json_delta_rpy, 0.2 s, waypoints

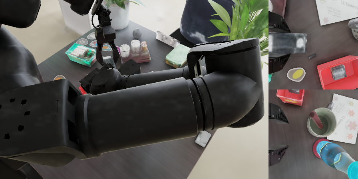R 231 -125 125, 17 0 -99, -9 -100 -1, 56. L 435 177 51, -13 -22 -97, -87 49 1, 53. Camera -5 -427 790, 44 42 -79, 70 -72 0

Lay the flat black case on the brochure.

{"right": {"position": {"x": 2.6, "y": -37.7, "z": 1.5}, "rotation": {"roll": -0.7, "pitch": 0.1, "yaw": 0.9}, "grip": 0.53}, "left": {"position": {"x": 9.9, "y": -18.8, "z": 30.0}, "rotation": {"roll": -0.3, "pitch": -0.3, "yaw": 0.4}, "grip": 0.11}}
